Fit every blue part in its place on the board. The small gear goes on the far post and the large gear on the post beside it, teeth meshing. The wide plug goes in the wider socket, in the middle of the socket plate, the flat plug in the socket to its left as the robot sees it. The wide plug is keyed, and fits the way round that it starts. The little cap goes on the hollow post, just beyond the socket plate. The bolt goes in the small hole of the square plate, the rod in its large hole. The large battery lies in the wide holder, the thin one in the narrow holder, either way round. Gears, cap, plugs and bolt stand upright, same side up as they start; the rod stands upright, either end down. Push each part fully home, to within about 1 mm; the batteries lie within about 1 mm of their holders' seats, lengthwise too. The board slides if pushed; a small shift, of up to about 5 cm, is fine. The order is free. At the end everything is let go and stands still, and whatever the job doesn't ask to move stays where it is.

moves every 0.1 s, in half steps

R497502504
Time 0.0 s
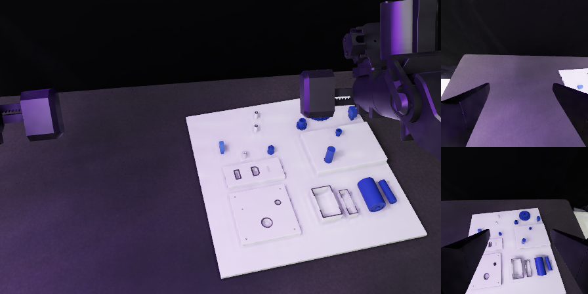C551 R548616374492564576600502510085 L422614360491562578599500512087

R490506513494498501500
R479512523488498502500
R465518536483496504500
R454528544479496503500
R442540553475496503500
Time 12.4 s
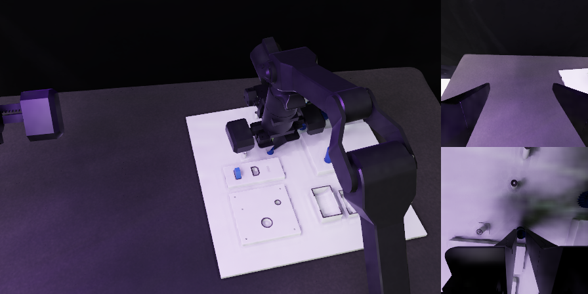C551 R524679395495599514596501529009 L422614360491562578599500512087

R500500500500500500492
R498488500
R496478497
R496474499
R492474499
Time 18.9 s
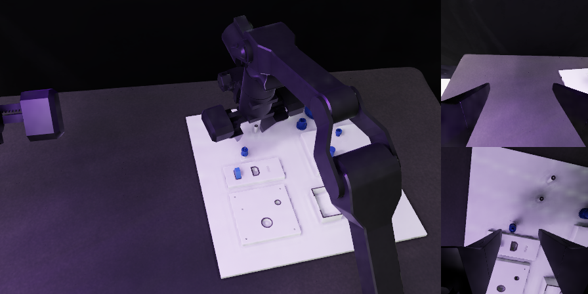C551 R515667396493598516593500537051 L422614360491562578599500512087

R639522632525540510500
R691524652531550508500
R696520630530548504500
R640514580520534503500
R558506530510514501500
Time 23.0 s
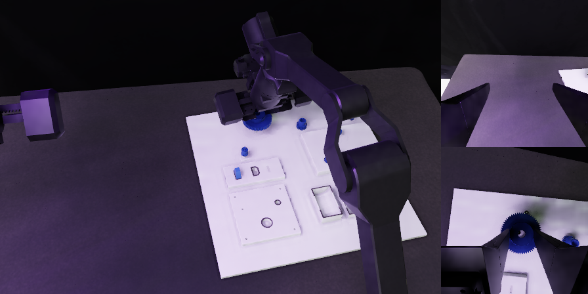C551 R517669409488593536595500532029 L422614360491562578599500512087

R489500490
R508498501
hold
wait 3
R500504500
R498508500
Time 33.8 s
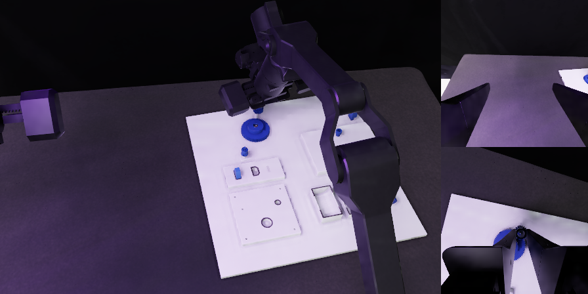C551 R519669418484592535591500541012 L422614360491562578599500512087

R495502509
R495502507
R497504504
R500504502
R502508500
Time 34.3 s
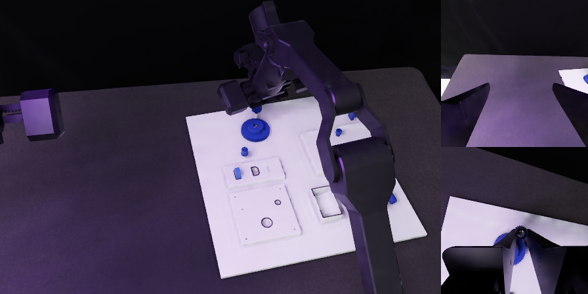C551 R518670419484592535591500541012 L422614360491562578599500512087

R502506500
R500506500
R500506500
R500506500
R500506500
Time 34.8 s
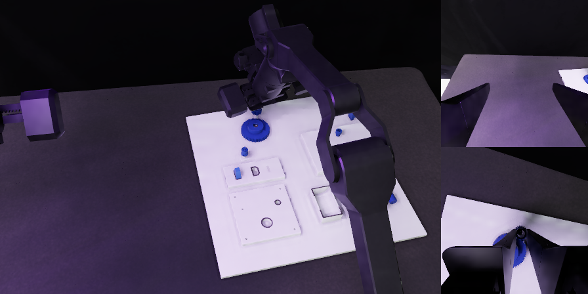C551 R518672419484592535591500541012 L422614360491562578599500512087

R500506500
R500504500
R500506502
R500512500
R500506500
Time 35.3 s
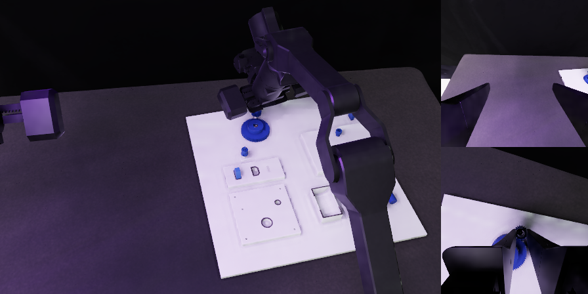C551 R518673419484592535591500541012 L422614360491562578599500512087

R500506500
R500506500
R500506500
R500506500
R500506500
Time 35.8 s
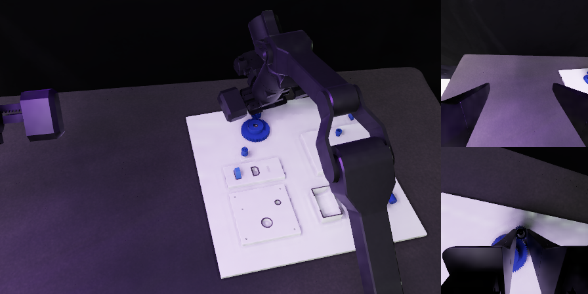C551 R518675419484592535591500541012 L422614360491562578599500512087

R500506500
R500508500
R500508500
R500508500
R500508500
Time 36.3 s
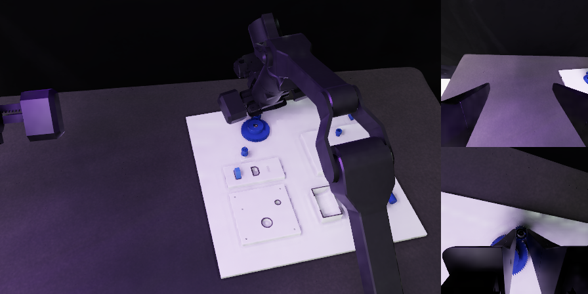C551 R518677419484592535591500541012 L422614360491562578599500512087

R500508500
R500504500
hold
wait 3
R500502500500500500519
R500502500500500500519
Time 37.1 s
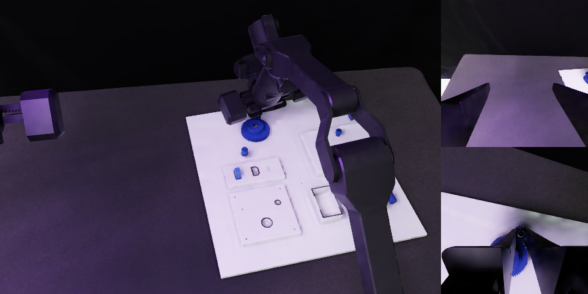C551 R518677419484592535591500541022 L422614360491562578599500512087

R500502498500500500518
hold
hold
hold
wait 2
R500486500
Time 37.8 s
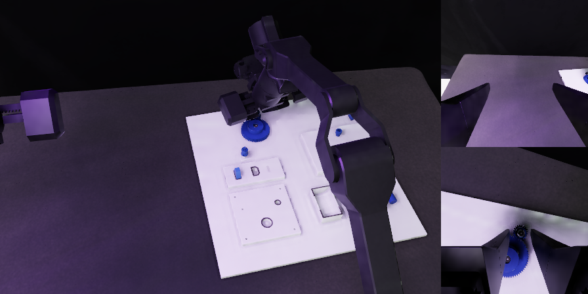C551 R518678419484592535591500541029 L422614360491562578599500512087

R500476500
R500476500
R504476499
R510476499
R512476500
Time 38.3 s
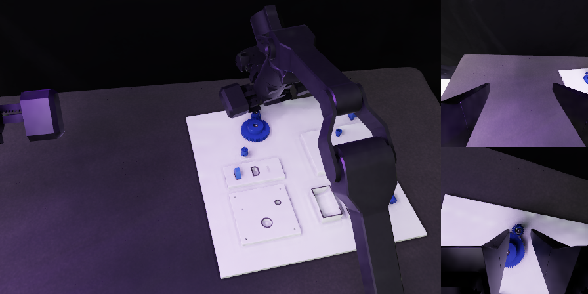C551 R519672419484592535591500540029 L422614360491562578599500512087

R508486499
R502496500
hold
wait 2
R529500506498504498500
R607502513494510497500
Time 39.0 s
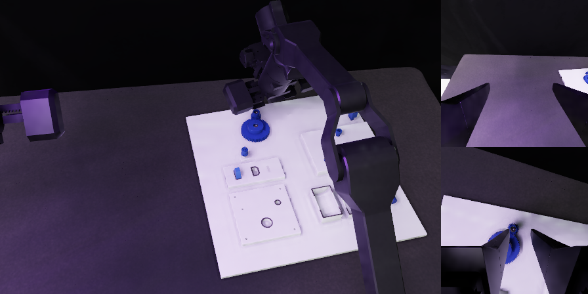C551 R524670420485593535592500539029 L422614360491562578599500512087

R694502515493518495500
R742502501492522497500
R724502485492520497500
R650502478494512499500
R558498488
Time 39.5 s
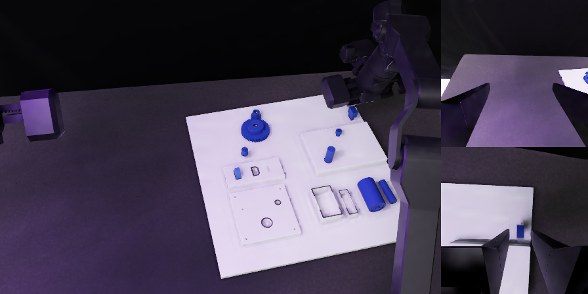C551 R571671418492595531597500525029 L422614360491562578599500512087

R508498497
R496500499
hold
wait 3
R500508502
R500518502
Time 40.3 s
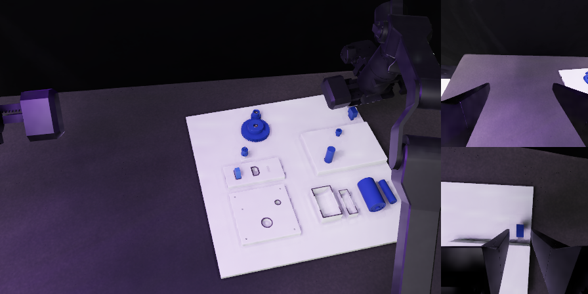C551 R571671418492595531597500526029 L422614360491562578599500512087

R500524502
R500524502
R500516500
R500512500
R500512500
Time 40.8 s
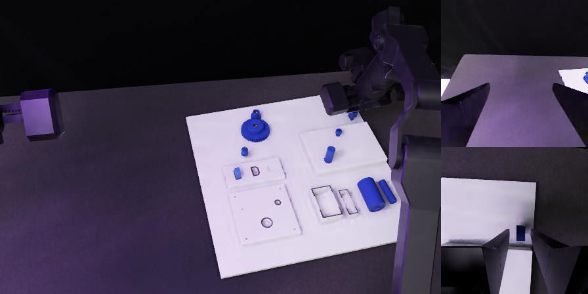C551 R571676418492595531597500526029 L422614360491562578599500512087

R500512500
R500510500
R500504500500500500471
R500502500500500500471
R500502500500500500484
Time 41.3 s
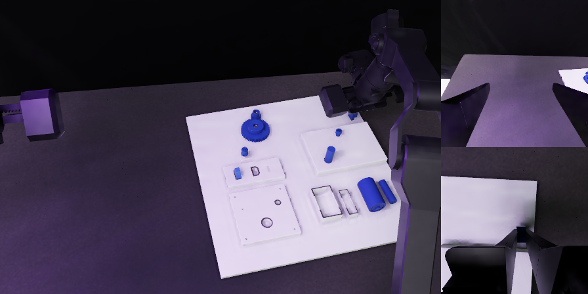C551 R571677418492595531597500526009 L422614360491562578599500512087

R500502500500500500492
R500500500500500500492
R500502500500500500492
R498488498
R497478495
R496478499
R492478497
R489478492
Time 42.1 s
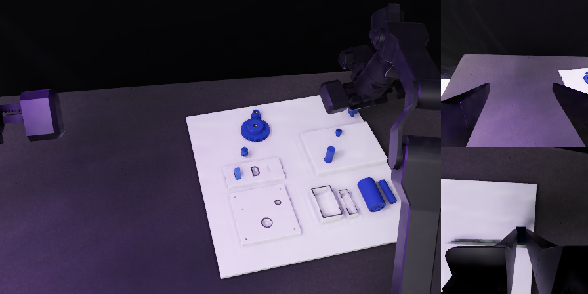C551 R570673418491595531597500526009 L422614360491562578599500512087

R489480492
R495488495
R500494498
hold
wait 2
R490500499
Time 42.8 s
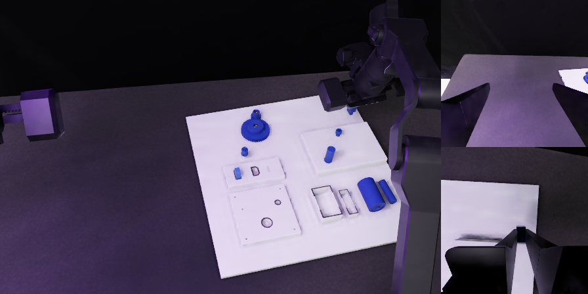C551 R569671417491595531597500526009 L422614360491562578599500512087

R459498490
R420498479498502500492
R386500464
R368500445498502502492
R361504426498504502492
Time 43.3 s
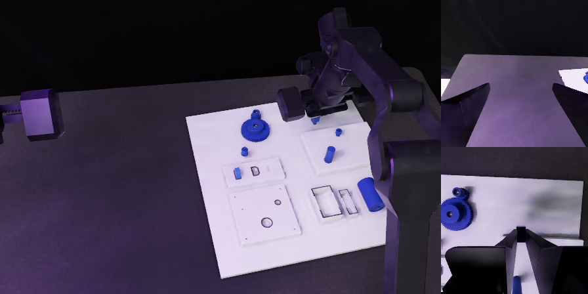C551 R545670408492595530597500525009 L422614360491562578599500512087

R365506413
R376510404500504500492
R396510403
R420510410500504502492
R445510430
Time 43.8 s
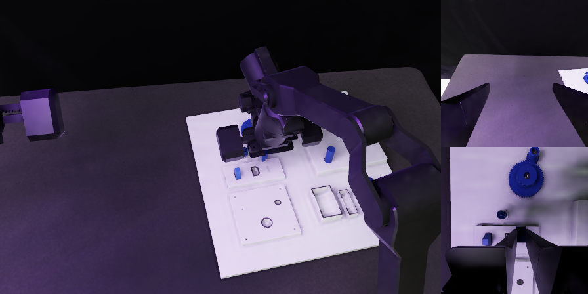C551 R518672385493595530597500522009 L422614360491562578599500512087

R468508455
R486502482
R498498498
hold
hold
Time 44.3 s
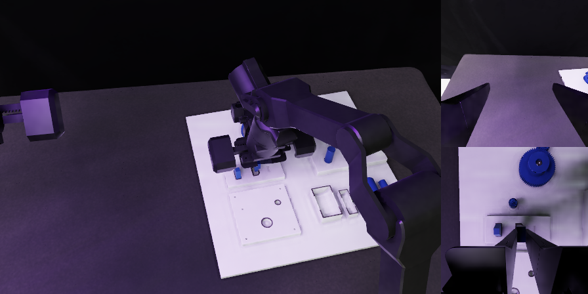C551 R516672381493595530598501522009 L422614360491562578599500512087

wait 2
R500504500502502500492
R496508501
R498510502
R500508500
R500506498
